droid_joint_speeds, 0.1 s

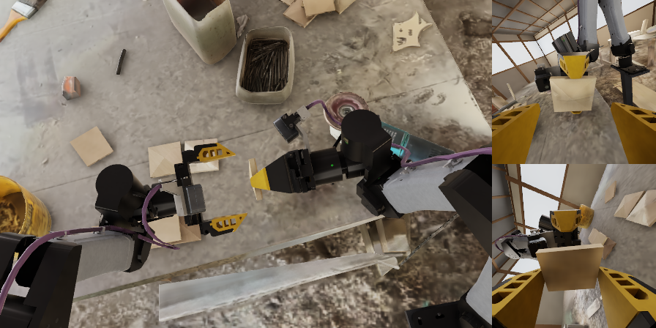R joints 28 103 36 60 -61 63, 272 -2 149, 2 100 -6, 35 -7 -93, 68. L joints -21 103 32 70 69 23, 270 40 153, -1 -100 -1, -93 1 -37, 92. Camera -7 -7 849, 41 3 -91, -17 -98 -11

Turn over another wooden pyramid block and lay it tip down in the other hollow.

[0.01, 0.00, 0.00, 0.00, 0.00, -0.02, 0.71, 0.00, 0.00, 0.02, -0.09, 0.02, 0.04, 0.00]
